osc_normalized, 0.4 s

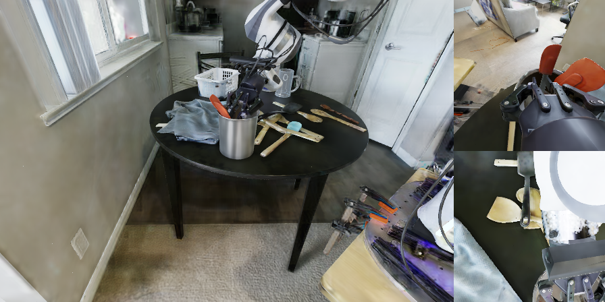R 575 227 145, -22 74 -64, 97 26 -3, 31. Camera 68 655 456, 65 -52 -55, -61 -79 2

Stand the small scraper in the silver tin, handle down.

[0.047, -0.153, 0.178, -0.003, 0.002, -0.004, 0.31]
